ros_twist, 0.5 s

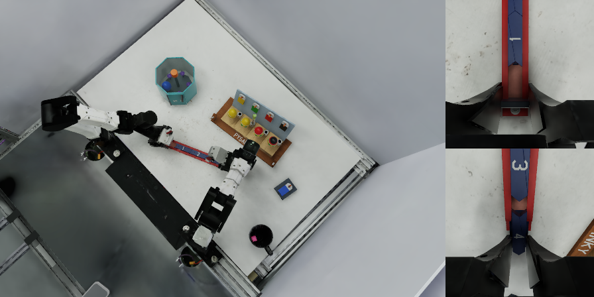R 319 -176 30, -15 35 -92, 91 42 1, 19. L 194 100 19, 31 -70 -64, -91 -41 0, 40. Camera 116 -321 1487, 15 16 -98, 72 -70 0

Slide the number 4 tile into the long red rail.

right_twist: {linear: {x: -0.030, y: 0.066, z: 0.000}, angular: {x: 0.00, y: 0.00, z: 0.00}}
right_gripper: {position: 0.000}
left_twist: {linear: {x: 0.000, y: 0.000, z: 0.000}, angular: {x: 0.00, y: 0.00, z: 0.00}}
left_gripper: {position: 0.000}
